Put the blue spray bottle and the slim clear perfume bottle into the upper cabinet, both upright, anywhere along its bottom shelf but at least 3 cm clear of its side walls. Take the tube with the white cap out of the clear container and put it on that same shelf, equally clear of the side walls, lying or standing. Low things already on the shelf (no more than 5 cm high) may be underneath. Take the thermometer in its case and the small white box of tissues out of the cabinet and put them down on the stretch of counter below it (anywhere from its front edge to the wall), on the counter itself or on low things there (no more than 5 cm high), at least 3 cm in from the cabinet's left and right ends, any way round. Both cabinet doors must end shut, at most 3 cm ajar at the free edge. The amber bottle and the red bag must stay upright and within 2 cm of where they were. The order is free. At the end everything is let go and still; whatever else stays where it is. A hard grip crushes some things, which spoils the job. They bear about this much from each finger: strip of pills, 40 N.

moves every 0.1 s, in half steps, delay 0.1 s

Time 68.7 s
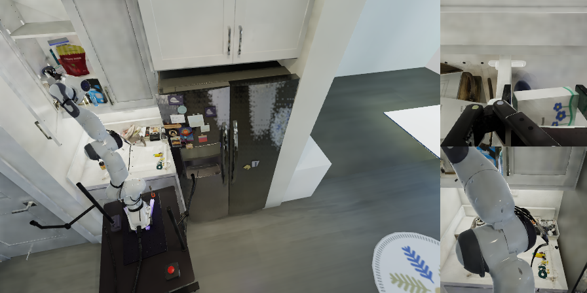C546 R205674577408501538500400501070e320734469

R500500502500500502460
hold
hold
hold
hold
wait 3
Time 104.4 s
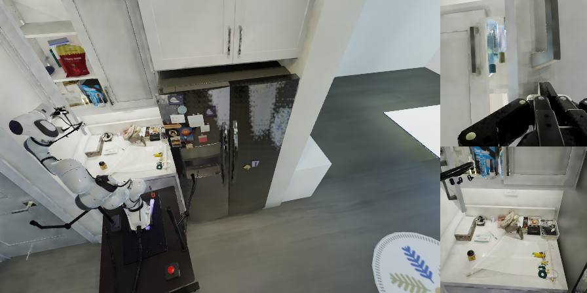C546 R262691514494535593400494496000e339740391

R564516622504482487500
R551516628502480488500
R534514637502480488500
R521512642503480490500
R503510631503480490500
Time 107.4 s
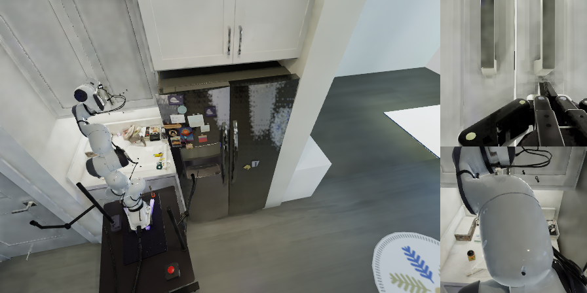C546 R278693582472534590405500470000e344726430

R506502497
R506502497
R506502497
R506502497
R506502497
R509506476498502500540
R512512456498500500540
R519522420498500500540
R526530389498500500540
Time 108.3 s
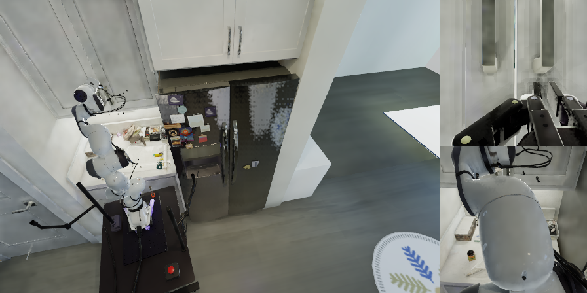C546 R279692579472533590405500470017e345727427

R531536378498502500540
R532540376496502501540
R528538401496504501540
R524534426496504501532
R516528457498504500523
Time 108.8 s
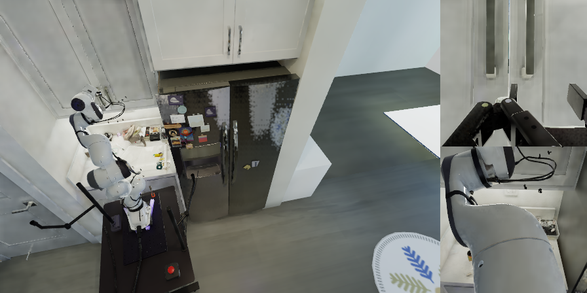C546 R282695561471534590405500469062e351731413

R511522480498504500514
R509518495498504502505
R506514501
R507510503
R507506503
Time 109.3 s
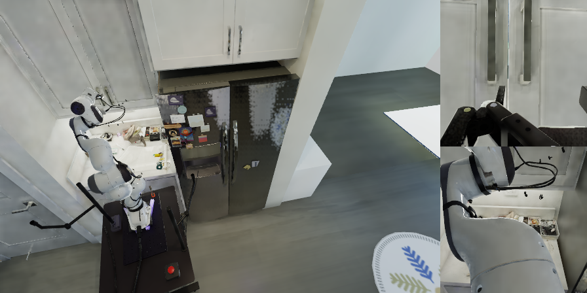C546 R283697556471534589405500469080e353733408

R506504501
R504500499
hold
hold
hold
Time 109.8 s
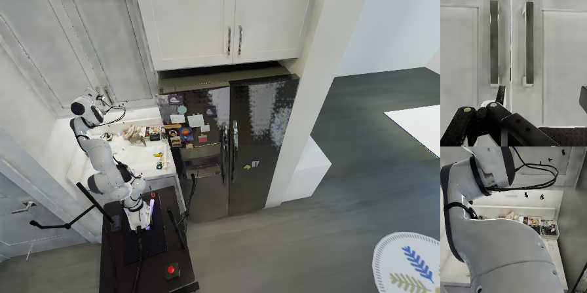C546 R284698557472534590404499471080e353733408

hold
hold
hold
hold
hold
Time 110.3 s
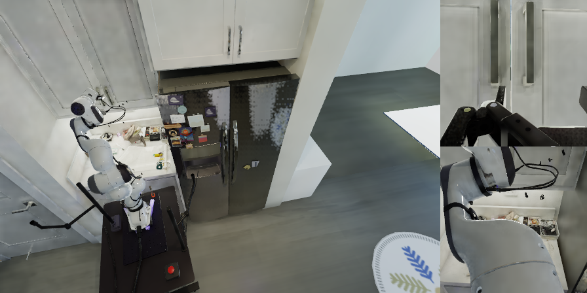C546 R284698556472534590404499471080e353733407

hold
hold
hold
hold
hold
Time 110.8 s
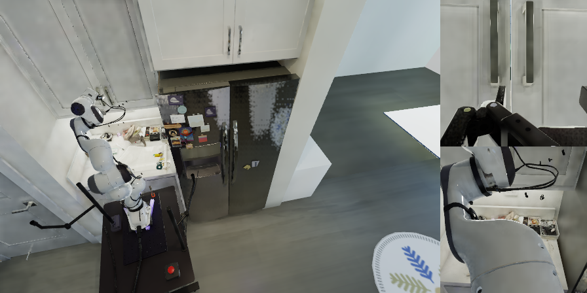C546 R284698556472534590404499471080e353733407

hold
hold
hold
hold
hold
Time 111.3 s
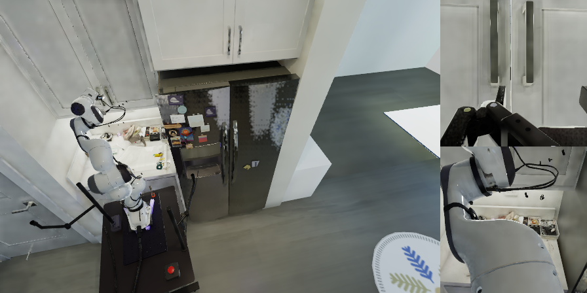C546 R284698556472534590404499471080e353733407

done
